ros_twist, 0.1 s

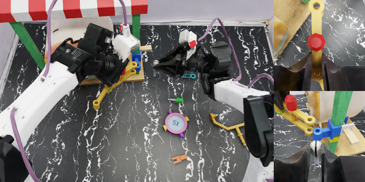R 436 -48 175, 16 99 0, 99 -16 -1, 19. L 375 88 186, 42 -41 -81, -70 -72 0, 16. Camera -7 10 853, 44 1 -90, 3 -100 0

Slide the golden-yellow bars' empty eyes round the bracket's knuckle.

right_twist: {linear: {x: 0.000, y: 0.000, z: 0.000}, angular: {x: 0.00, y: 0.00, z: 0.00}}
right_gripper: {position: 0.000}
left_twist: {linear: {x: -0.007, y: -0.003, z: -0.022}, angular: {x: -0.09, y: -0.07, z: -0.02}}
left_gripper: {position: 0.000}
